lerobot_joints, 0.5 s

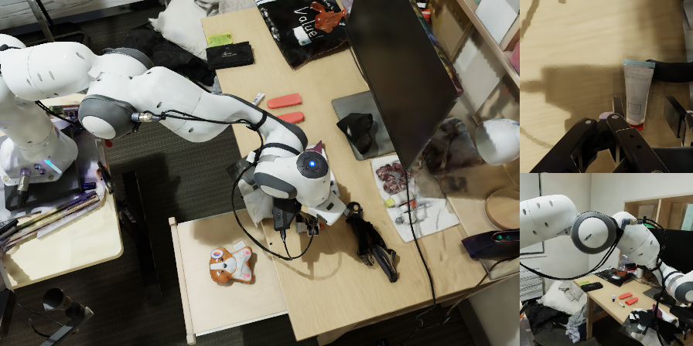R joints -27 68 -8 -61 10 133 -21, 660 -421 36, 6 -4 -100, 25 97 -3, 43. Camera 400 -790 1202, 13 43 -89, 95 -31 -1
{"j1.pos": -27.2, "j2.pos": 67.6, "j3.pos": -8.2, "j4.pos": -61.4, "j5.pos": 9.8, "j6.pos": 133.3, "j7.pos": -21.1, "grip.pos": 49}

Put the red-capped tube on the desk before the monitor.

{"j1.pos": -27.8, "j2.pos": 71.1, "j3.pos": -7.8, "j4.pos": -58.1, "j5.pos": 10.2, "j6.pos": 135.0, "j7.pos": -21.4, "grip.pos": 50}
